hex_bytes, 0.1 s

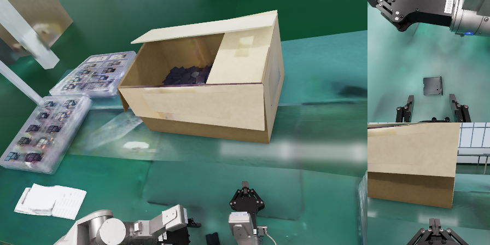R -38 663 302, 10 0 100, 100 0 -10, 0. L -197 710 185, 64 76 9, 13 0 -99, 61. Camera 759, -25 73 64, 95 32 0

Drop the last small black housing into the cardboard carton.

800800800800800800FFF80A7FE82A8008008001DF
